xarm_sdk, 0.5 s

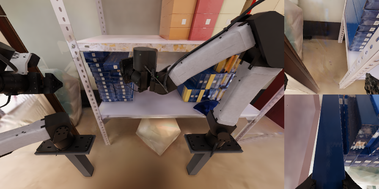R 225 83 277, 85 53 2, 4 -2 -100, 20. L 107 356 236, 85 0 -52, 2 -100 3, 94. Camera -236 -4 426, 82 -1 -57, -1 -100 0
right.set_servo_cartesian([225.1, 82.5, 277.2, -88.7, -2.1, -58.3])
right.set_gripper_position(183)
left.set_servo_cartesian([107.4, 355.9, 236.1, 176.6, -58.5, 3.9])
left.set_gripper_position(850)

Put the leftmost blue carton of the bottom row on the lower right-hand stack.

right.set_servo_cartesian([257.2, 86.9, 241.1, -89.7, -1.6, -58.4])
right.set_gripper_position(0)
left.set_servo_cartesian([107.4, 356.0, 236.1, 176.6, -58.5, 3.9])
